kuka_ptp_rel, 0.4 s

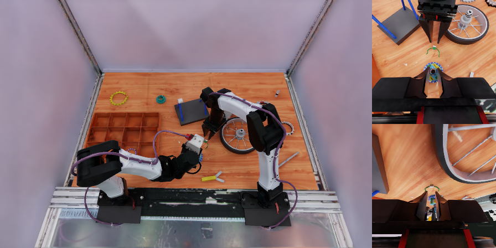R joints 32 118 89 -63 -3 73, 289 -76 40, -7 3 -100, -66 -75 3, 23. L joints -73 89 32 23 -39 -21, 193 -13 63, 78 -44 -45, -50 -87 -1, 22. Camera -181 8 936, 51 3 -86, 2 -100 -2

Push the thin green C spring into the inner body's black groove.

R: PTP_REL {A1 -0.53, A2 0.48, A3 0.04, A4 0.46, A5 0.01, A6 -0.68}
R: GRIP(22.9)
L: PTP_REL {A1 -0.07, A2 0.05, A3 -0.44, A4 0.64, A5 0.07, A6 -0.12}
L: GRIP(0.0)
